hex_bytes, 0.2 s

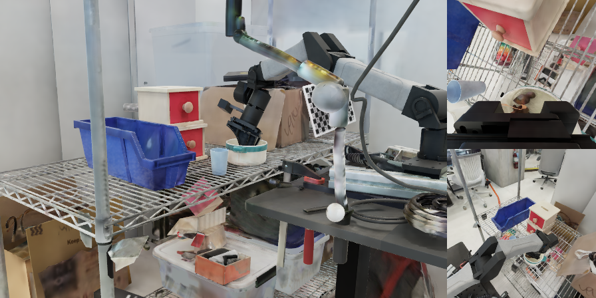R 71 265 1192, -44 88 -16, 21 28 94, 24. Camera 283, 0 20 98, 100 0 0

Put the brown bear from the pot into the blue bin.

8F97F96D87A18887AEEDB
